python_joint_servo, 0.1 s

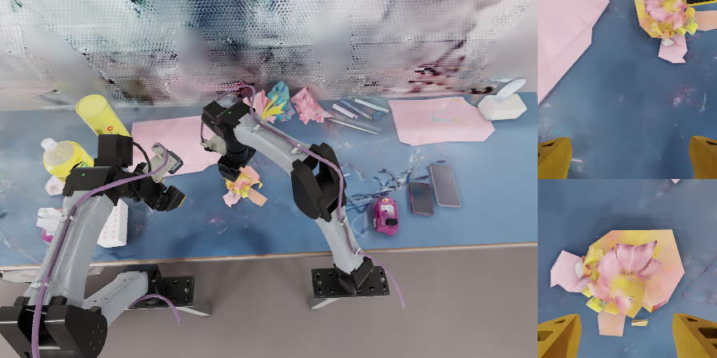R joints 43 126 115 -74 -1 -16, 328 35 102, 6 7 -100, 85 -52 2, 55. L joints -2 61 56 -61 20 36, 236 207 174, 37 -35 -86, -68 -74 1, 71. Camera -115 -34 851, 47 -3 -88, -5 -100 0
right.servo_j([0.753, 2.205, 2.016, -1.294, -0.010, -0.271])
right.gripper.move(0.055)
left.servo_j([-0.029, 1.071, 0.982, -1.057, 0.348, 0.635])
left.gripper.move(0.071)

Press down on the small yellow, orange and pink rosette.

right.servo_j([0.721, 1.890, 1.781, -1.171, -0.084, -0.289])
right.gripper.move(0.093)
left.gripper.move(0.072)
